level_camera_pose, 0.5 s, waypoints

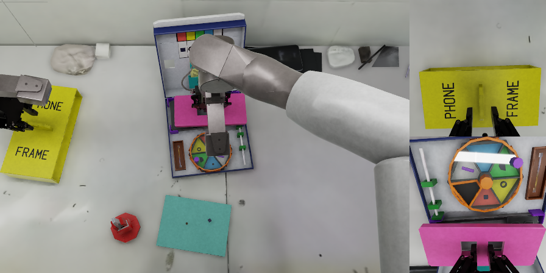R 18 807 366, -1 99 14, -100 -1 -4, 15. L -385 759 315, 22 98 -3, -13 0 -99, 28. Camera 863, 1 94 34, 100 -1 0
R505702342499599514400499496015 L404690329522598497487500401028

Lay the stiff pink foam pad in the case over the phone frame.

R502702343498599514401500488000
